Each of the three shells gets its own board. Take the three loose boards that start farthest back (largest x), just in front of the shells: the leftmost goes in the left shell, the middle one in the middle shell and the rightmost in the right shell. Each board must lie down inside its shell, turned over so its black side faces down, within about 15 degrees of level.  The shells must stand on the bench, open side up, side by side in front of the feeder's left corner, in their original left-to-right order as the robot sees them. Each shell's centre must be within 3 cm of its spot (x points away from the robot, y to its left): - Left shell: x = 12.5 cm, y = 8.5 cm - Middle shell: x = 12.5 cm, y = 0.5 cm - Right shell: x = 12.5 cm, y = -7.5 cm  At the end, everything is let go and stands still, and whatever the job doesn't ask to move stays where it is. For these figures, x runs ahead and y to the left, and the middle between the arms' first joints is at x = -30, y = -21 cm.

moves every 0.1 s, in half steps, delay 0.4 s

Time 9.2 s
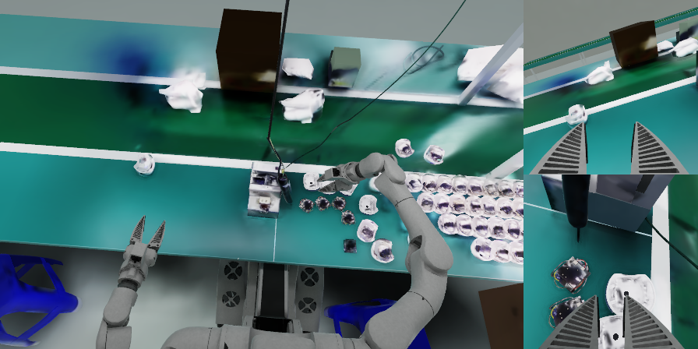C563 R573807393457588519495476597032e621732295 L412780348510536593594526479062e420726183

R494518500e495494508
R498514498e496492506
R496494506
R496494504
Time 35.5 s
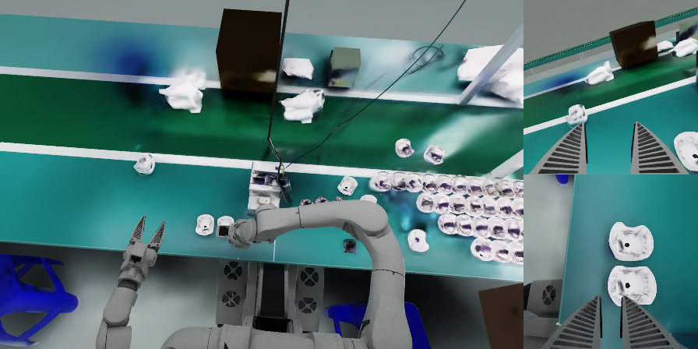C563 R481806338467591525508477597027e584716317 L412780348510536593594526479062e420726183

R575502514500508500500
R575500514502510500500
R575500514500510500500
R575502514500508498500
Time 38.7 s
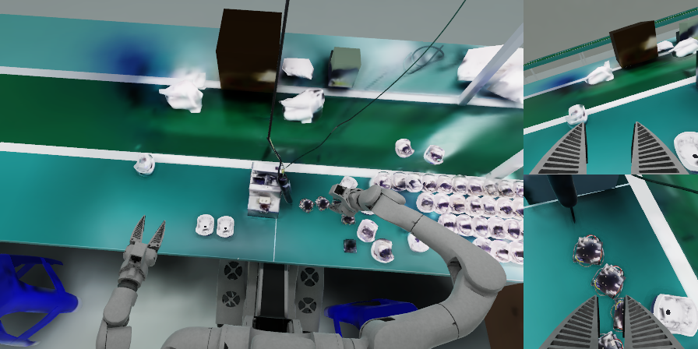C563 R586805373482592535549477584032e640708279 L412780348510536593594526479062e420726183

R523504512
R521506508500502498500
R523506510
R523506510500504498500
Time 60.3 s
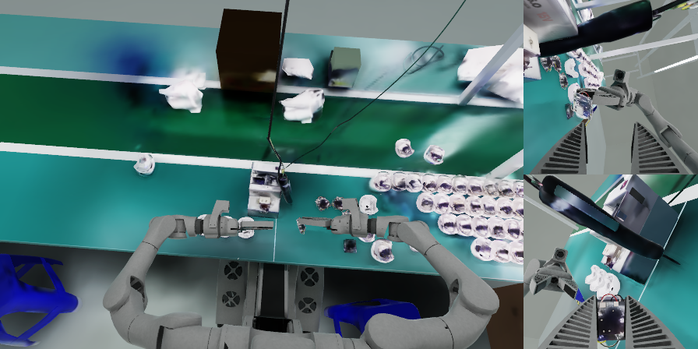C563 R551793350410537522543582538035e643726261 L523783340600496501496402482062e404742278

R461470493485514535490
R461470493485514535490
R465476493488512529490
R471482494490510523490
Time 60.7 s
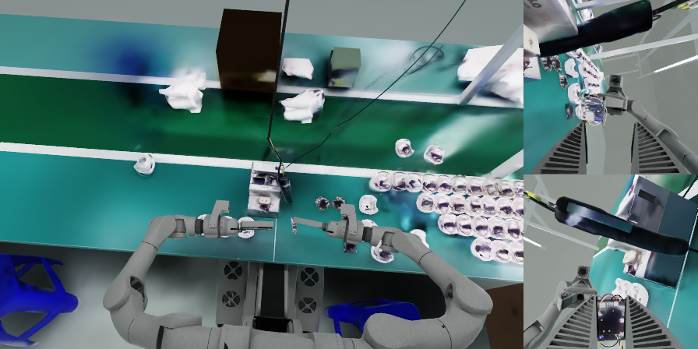C563 R544788348406517528525593526035e642730259 L523783340600496501496402482062e404742278

R486490497495506512490
R494498500
R500500504
R500500502
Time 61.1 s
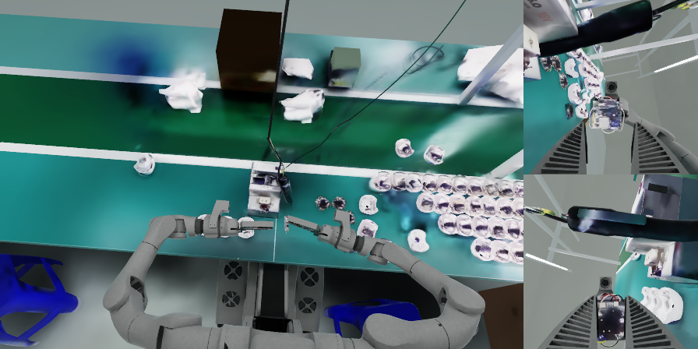C563 R537782347407500536506599516035e641734257 L523783340600496501496402482062e404742278

R500502504
hold
hold
hold
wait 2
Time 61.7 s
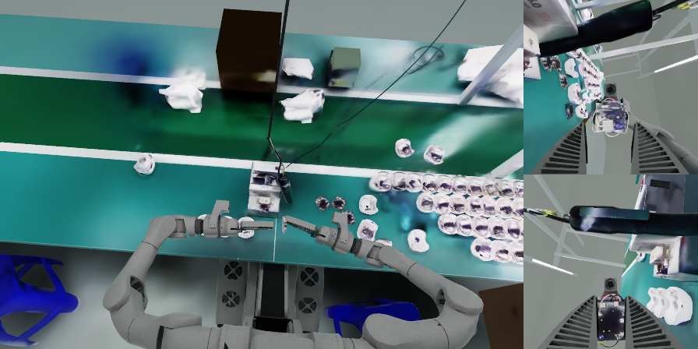C563 R536781346407497537503599515035e641735257 L523783340600496501496402482062e404742278

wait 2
L522500500502498504500
L542498501502498506500
L550494500
L548496502
L534494503
L520492502
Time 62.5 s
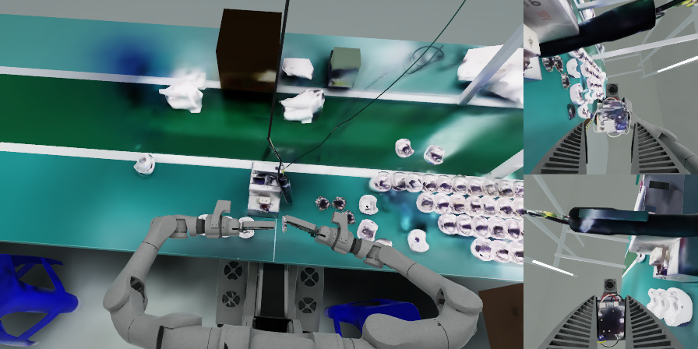C563 R536782346407497537502599515035e641735257 L526784340600498501499402482062e405743277

L508494501
L504496502
L502496502502498500472
L500496502502498500472
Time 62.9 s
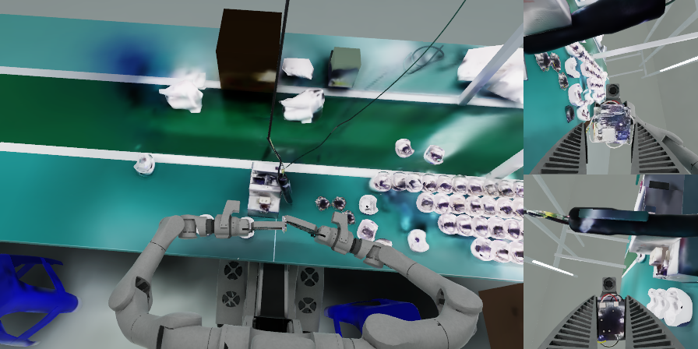C563 R536782346407497537502599515035e641735257 L533784340600499501499402482062e407746278

L500498502500500500487
L500498502500500500493
L498498502500500500493
L498498502500500500493
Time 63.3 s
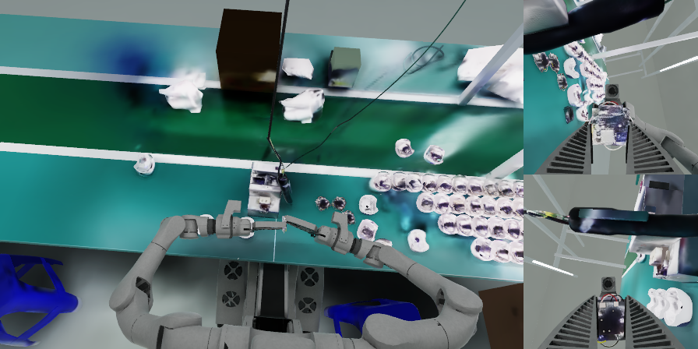C563 R536782346407497537502599515035e641735257 L534783340600499502499402481044e407746278

R500500498500500500514
R500500498500500500514
R500500500500500500511
hold
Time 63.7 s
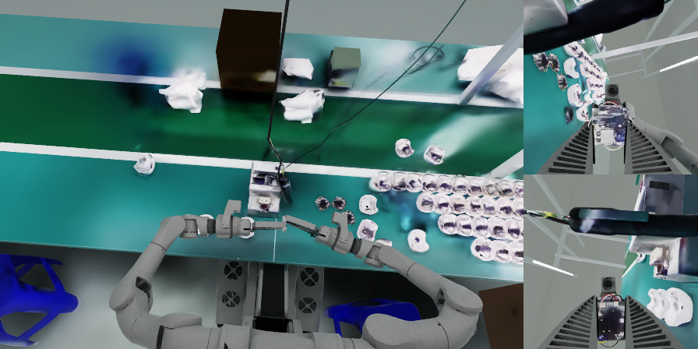C563 R536782346407497537502599515035e641735257 L534783340600499501499402481041e407746278

hold
hold
hold
R514500499 L484502499
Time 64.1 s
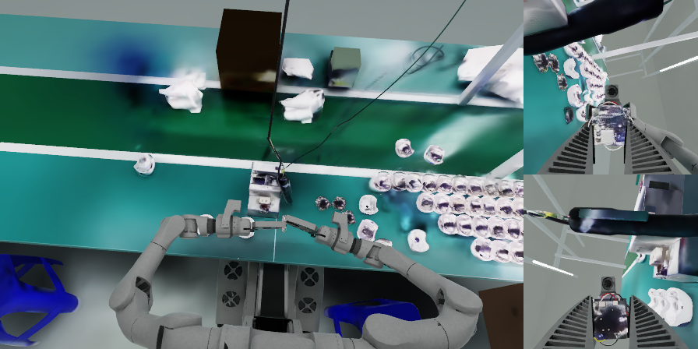C563 R536782346407497537502599515047e641735257 L534783341600499502499402481041e407746278

R528500500 L468502500502502502490
R540506499501498486500 L454512502511512515490
R544510499504494474500 L448514502520520525504
R546506502506494469500 L447508510524522526500
R546506504506496467500 L445508512522522524500e492432547
R546512504506496467500 L445508514522522524490e493432545
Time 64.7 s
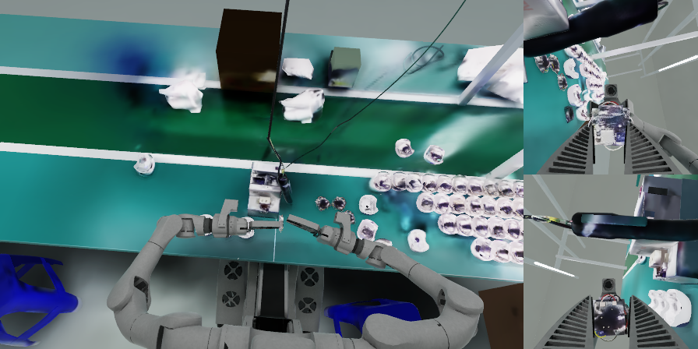C563 R539782346407498538503599514047e641734256 L530783340600501500500402479041e406743279

R544514505506494467500 L442504525526520526490
R542516505506494467500 L446504522526520526504
R543516507506494469500 L447508516524522524500
R543518509506496469500 L449508514524522524500
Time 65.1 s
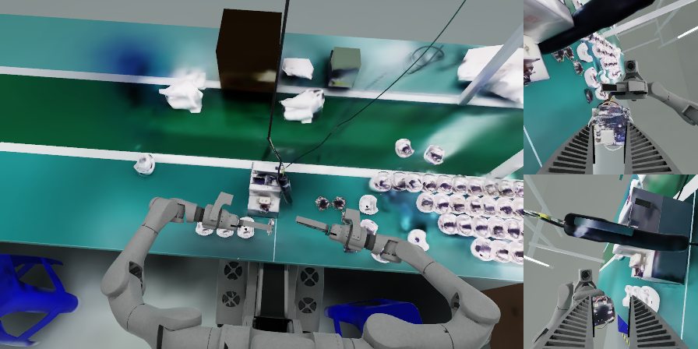C563 R548784347408517535524596517047e644727253 L519788339597518484512407466041e405733287

R541520511506496467500 L449508518526522524500e502440528
R537518517506494467500 L449508516526524524490e502438526
R536518521507496467500 L444500526528522524490
R532520524507496467500 L448502522526522524504
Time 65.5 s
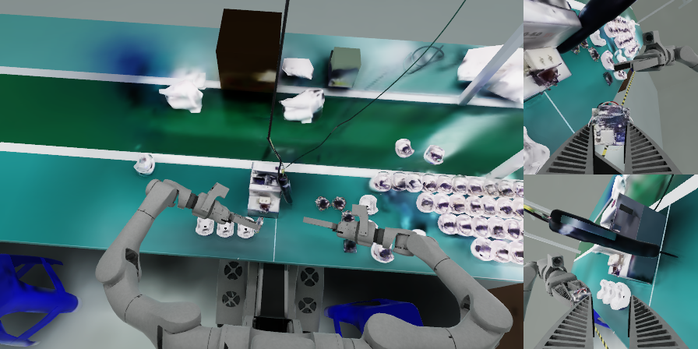C563 R556788348412535533543588521047e646722251 L507792341589539475522417449041e405723294

R530522526506496467500 L449510516524524524500
R526520528506494467500 L451508514524524524500e501448512
R522520530506492467500 L449504520526524524500
R521520533506494469500 L446502524528524526500
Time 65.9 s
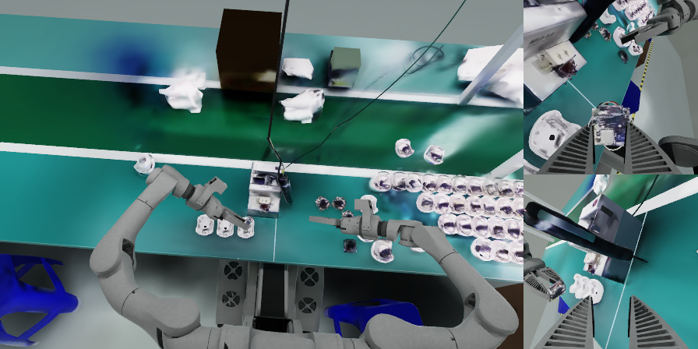C563 R564792351421553532561575525047e646720253 L496796343576557469526430433041e405713298

R519520535506494469500e491512539 L447504520526524524500
R517520537506494467500e487514543 L449506518524524524500
R516542519500494468500 L449508518524524524500
R516532527502494468500 L449506518526524524490
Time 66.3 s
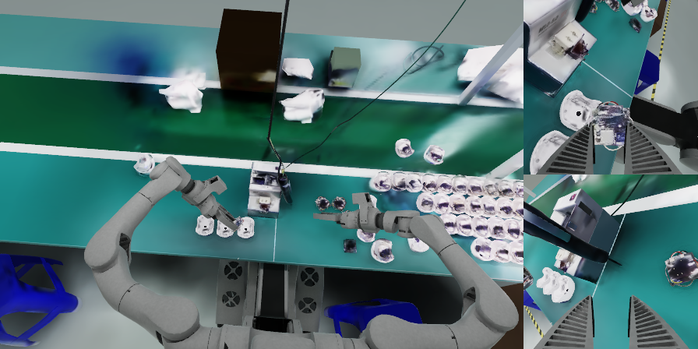C563 R569797357434568532575559529047e645719258 L484800345559574468525446420041e405704300

R517520541506494467500 L449508514524524524490
R513516543506494469500 L449512512522524524504
R513516543506494469500 L449510514522524524500
R508508525504494480500 L471504508515514515500e498472494
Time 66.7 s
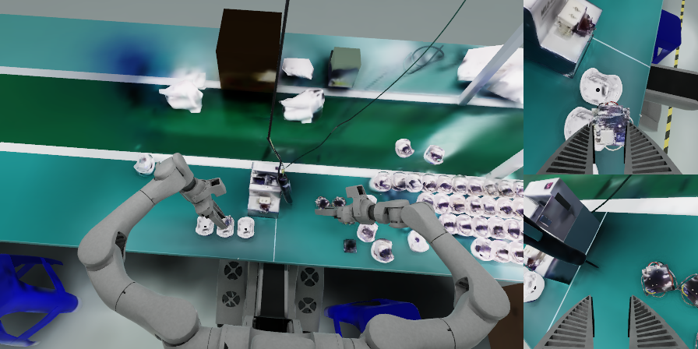C563 R573802364450580532585540533047e643720266 L473803348539588473519463409041e405698300

R506510520503494482500 L474504506513514513500e498470494
R514514523502496480500 L472494522517516515500
R510512525502496480500 L471498520517516515500
R507506517503498488500 L483502507509508507500
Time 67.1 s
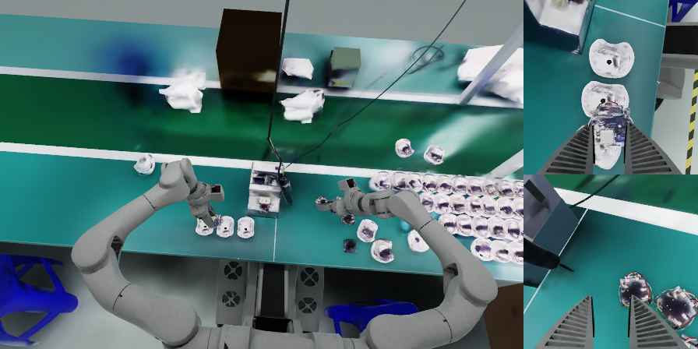C563 R575805371466588533591521536047e639721276 L462806350521596481509479403041e403695298

R503506514501498490500 L484504505506506506500
R507508513501498490500 L483506507509508507500e502478498
R505506512501498490500 L484506505509510509490e502474500
R507504511501498490500 L494484521510508505504
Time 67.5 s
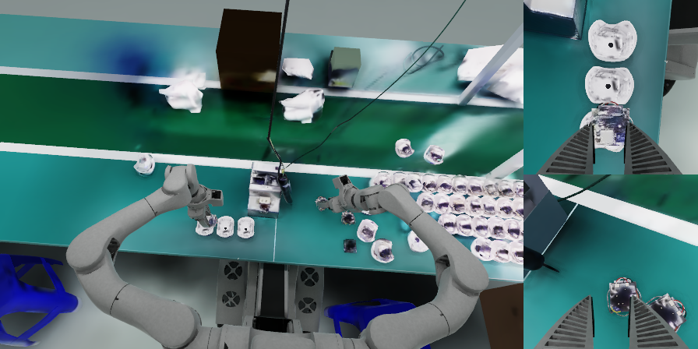C563 R576808375476591534592510539047e636722282 L456807352511599488502488401041e403691297

R505504510501498492500 L493492515508506505500
R503502508502498494500 L490502507506506506500
R507504508501498492500 L488504505506506506500
R507504510501498492500 L488504505506506506500e504478502
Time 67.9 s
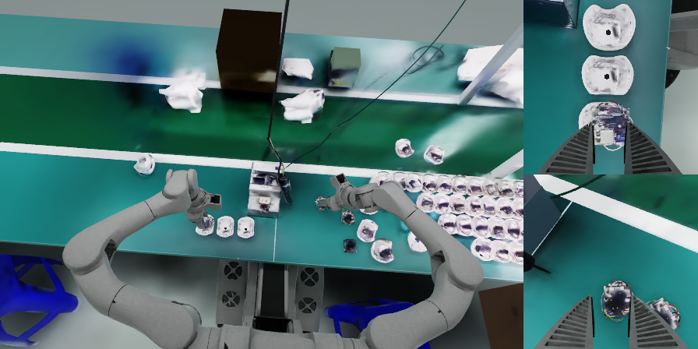C563 R577809377481592535592504539047e634722284 L453808352505599491499491400041e403688296

R505502508502500494500 L492502505504504504500e506474504
R506500506 L504482522506504502500
L505492512
hold
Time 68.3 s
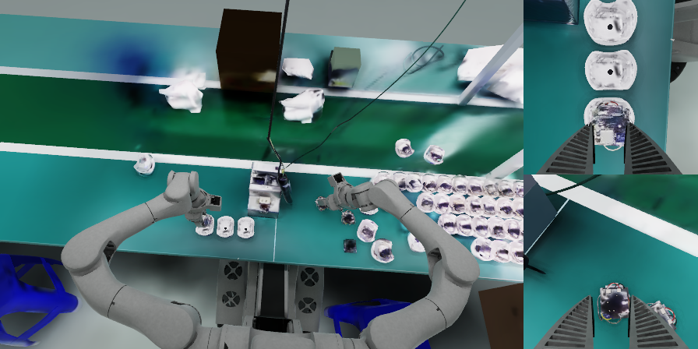C563 R577810378485592535592500540047e633722286 L450809352501600494496494400041e403688295

hold
L502502500500500500490
L502500500500500500504
hold
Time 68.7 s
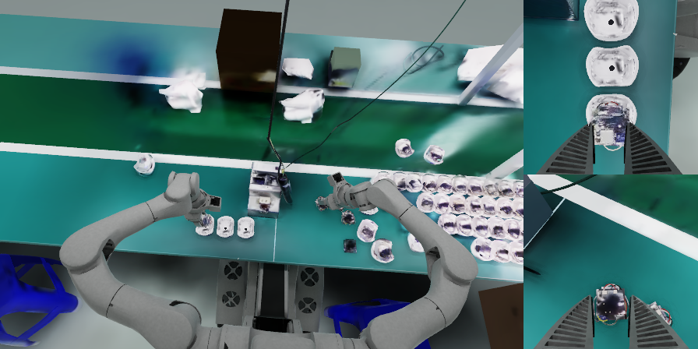C563 R578810379487592536592498540047e632723287 L450808354500600496494496400041e403685296

hold
L500500500500500500490
R498516506 L498526500
R495534512 L496550498498500502504
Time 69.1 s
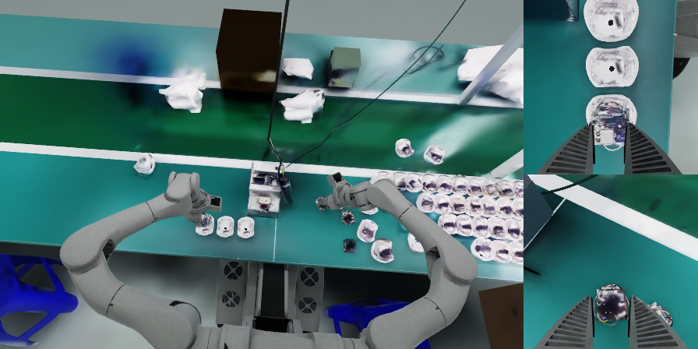C563 R578810379487592536592498540047e632723287 L450808354500600496494496400041e403685296

R491544515 L496566494
R489544515500498500500 L500566496
R493534513 L502550494
R495522510 L502532494498500500490e511502515
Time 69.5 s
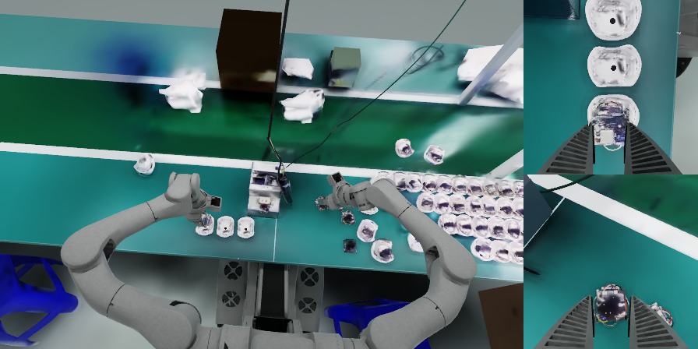C563 R578812380487592536592498540047e632723288 L450811355500600497494497400041e404686297

R497512508 L500518496e511494513
R498508506 L503504508502502500504
R498506504 L503502510
R500504504 L500504504
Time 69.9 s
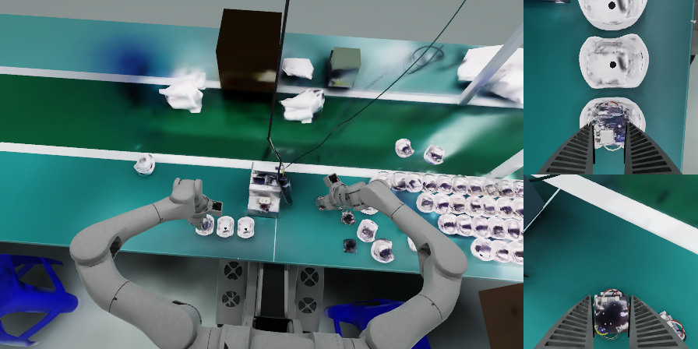C563 R576819382487593535591498541047e629726290 L449822354499600495495495400041e406689300

R500502504
R502502504
R500502504500500500480 L500502500500500500514
R500500502500500500480 L500502500500500500506
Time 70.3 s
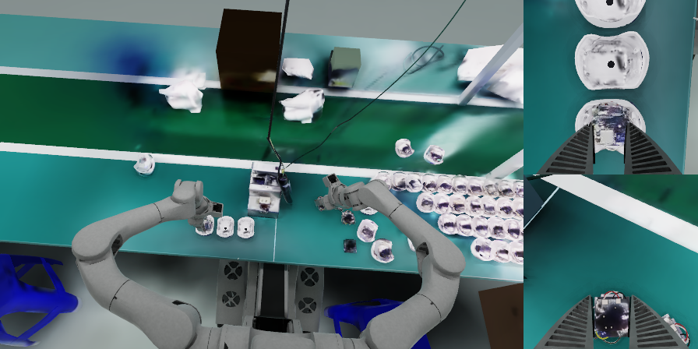C563 R576820382487593535591498541047e628727290 L449824354499600495494495400041e407689302

R500500500500500500491
R500500500500500500493
R500500500500500500493
R500500500500500500493
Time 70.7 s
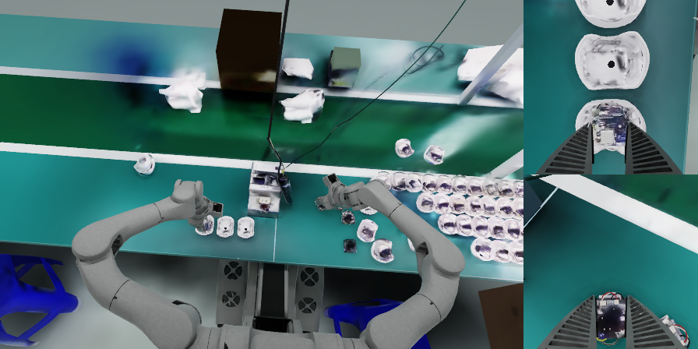C563 R576821383487593535591498541036e628727290 L449824354499600495494495400045e407689302

L500486500
L500472500
R500490500 L500454502
R500482500 L498448504
R500478500 L496452506
R500484502 L496470504
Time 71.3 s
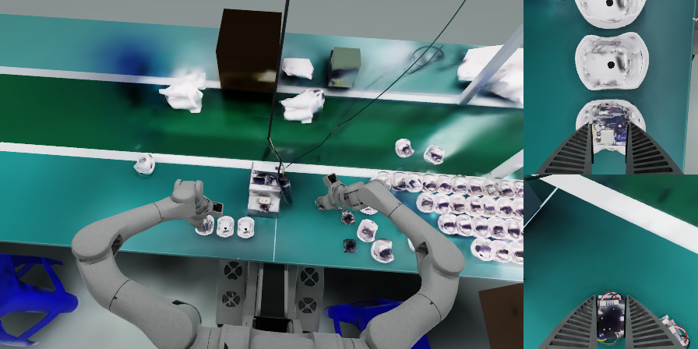C563 R576821383487593535591498541035e628727290 L450822354499600495494495400045e407688301

R500462502 L496468502500500502517e504470496
R500438500 L496460500500500502517e504464494
R500450504 L503460516504500500510
R502478504 L503482508
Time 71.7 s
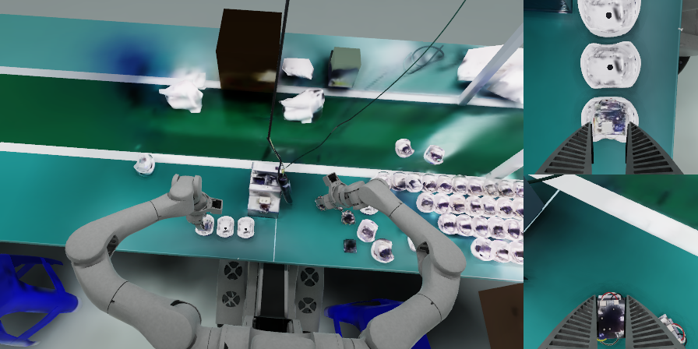C563 R576819383487593535591497541035e629726291 L450814354499600495494495400045e406684299

R500494500 L502496498
R498496500 L502498496
R498496500
R500496500
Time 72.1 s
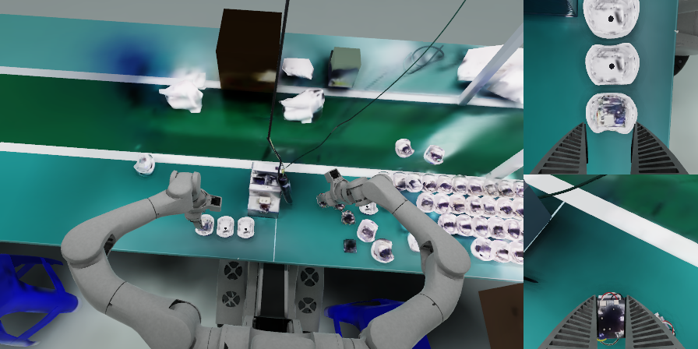C563 R576812383487593535591497541035e629723291 L449809355498600495494495400061e406680298

R500496500
hold
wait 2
R495496490499500508490 L512500497496496494500
R490494479499502516490 L524500494489490487500
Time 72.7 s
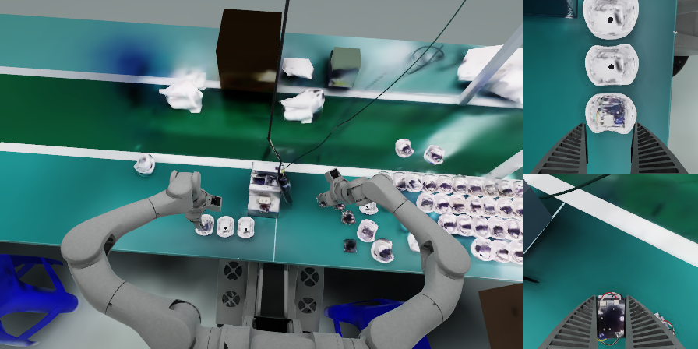C563 R576811383487593535591498541035e630723291 L449809354499600495494495400061e406680298

R485496467498504522490 L538502495484484481500
R483498459496504528490 L548504492480480477500
R480496455494506531490 L549506490478478476500
R485496457496506530490 L547506490478478476500e518506523
R481494457496506530490 L547504490478478476500e518508523
R485494457496506530490 L548498500482478477500
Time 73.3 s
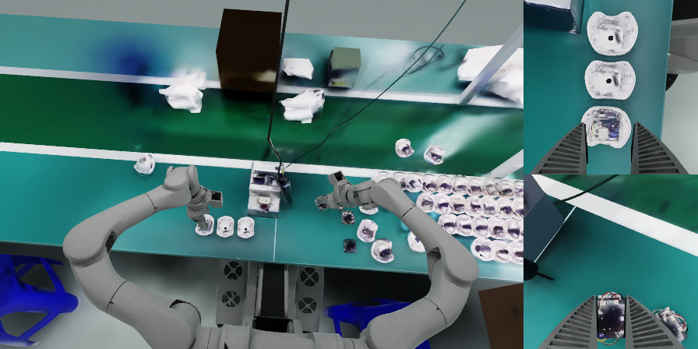C563 R573809378476591534591510540035e634723285 L456808352510599487502487401061e407681300

R481492457496504530490 L550502496480478477500
R481492457494504531490 L549504490478480476500
R479492460494506531490 L547504490478480476500
R479492460496506530490 L547502490478478476500
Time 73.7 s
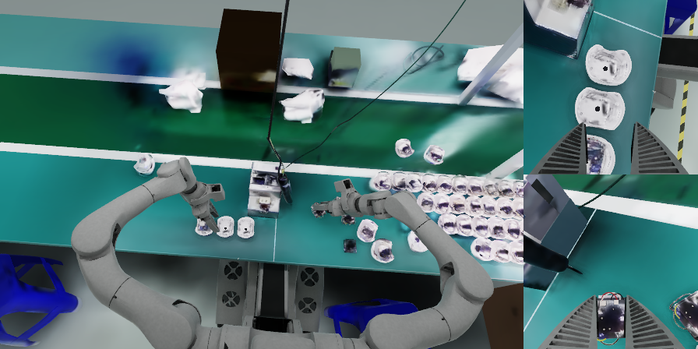C563 R570807370457585532588531536035e639723275 L467808349531592475514470406061e410683303

R475492458496504530490 L549502490478478476500
R475492458494504531490 L549502490478478476500
R473488460494506531504 L547500490478478478500
R473486464494506531500 L547498490478478478500
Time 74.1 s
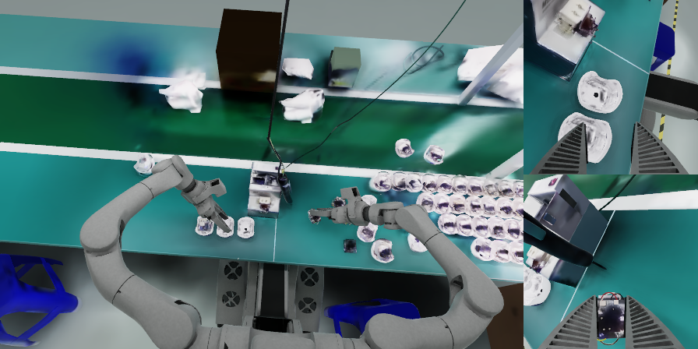C563 R566804362441574532580550532035e643723265 L479807347550580468522452415061e411688306

R469482468494504531490 L547494490480478475500
R468482472494504531490 L545492488480478475500
R468478480494506531490 L541486491478478476500
R467476487494506531504e495524486 L538484493478478478500
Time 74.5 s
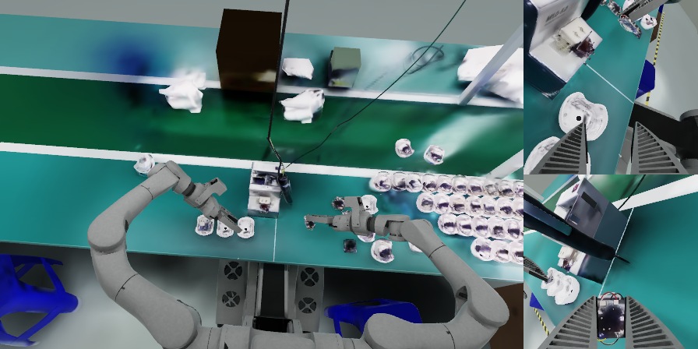C563 R560801355427561531568567528035e644724258 L490805345569564466525436427061e412694308

R467476489496504530500e493528492 L538480493478478476500
R462490477492504531490 L538478493478478476500
R463480485492504531490 L536480493480476477500
R463474491494504533490 L536480493480476477500
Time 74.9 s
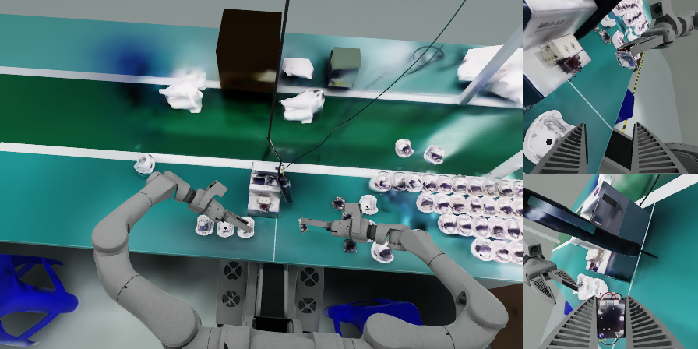C563 R554795351416544532552581525035e645725254 L501800343584545470522421442061e412700308

R463474489494504533504 L535478491478478478500
R461476489494504531500 L537478491478478478500
R461474489494504531490 L539478491478478476500
R461474489494504531490 L537478491478478476500
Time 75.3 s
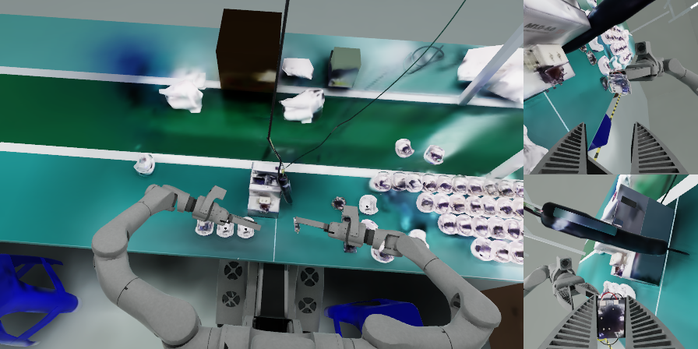C563 R547790349409526533534592520035e643730253 L510793342594525479515410458061e410706306

R469480490496504526490 L531486492483482481500e486534475
R473486492498504520504 L525490490487484485500e486528475
R485496493499502510500 L511504489489492493500
R494502494498500504490 L502508494
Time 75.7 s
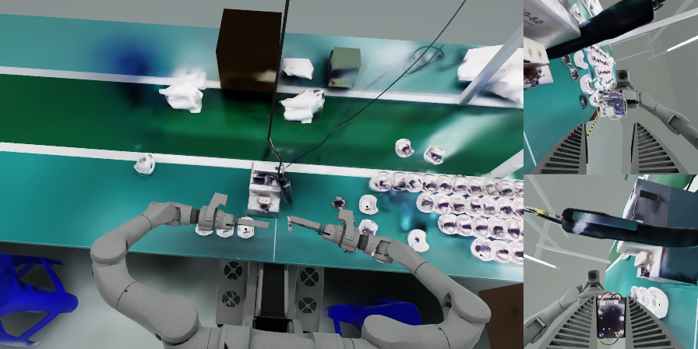C563 R540784347407507535513598516035e642735254 L519785341600505492503403475061e408711302

R498502496 L498504502
R498502496
R498502496498500502504
R498504496
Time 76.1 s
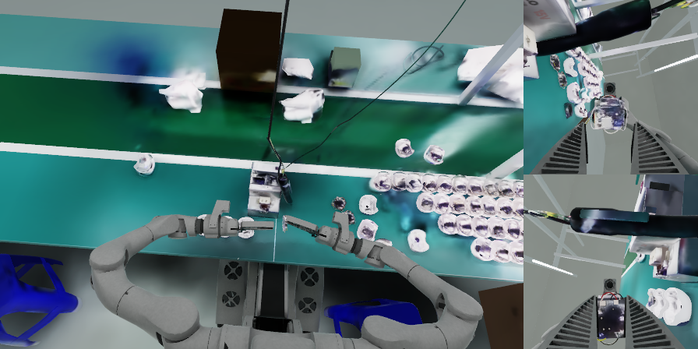C563 R536781346407497537503599515035e640738254 L523783340600496500496402483061e406715299

R498502498500500500490
hold
hold
R500502500500500500504
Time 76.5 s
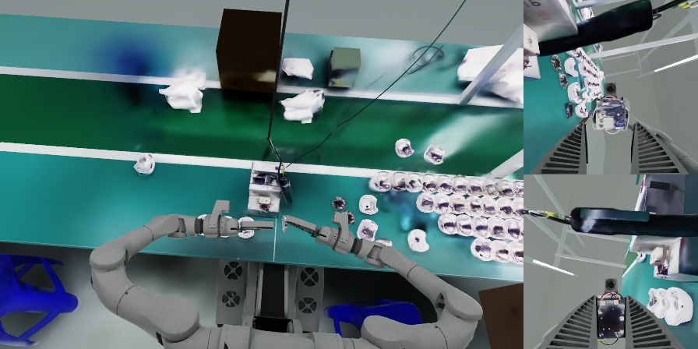C563 R536781346407497537502599514035e640738254 L523783340600496500496402483061e406715299

hold
R500502500500500500490 L522498496503494508500
L542494495505488516500
L546488500505490508500
